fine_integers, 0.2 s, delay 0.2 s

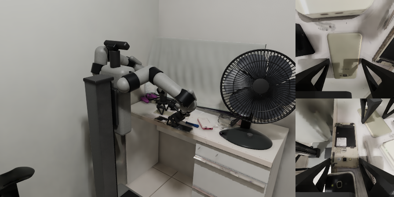R 357 -151 14, 3 70 -72, 100 -4 0, 78. L 474 3 13, 1 -7 -100, -97 -24 1, 89. Camera -835 -954 715, 71 61 -34, 65 -76 0
35670,-15082,1412,-18055,-17434,-7356,7767,47405,342,1279,24394,-19046,767,8863

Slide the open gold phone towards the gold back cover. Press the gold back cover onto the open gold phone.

35669,-15082,1410,-18038,-17426,-7358,6801,47589,361,1130,24418,-19096,826,8142
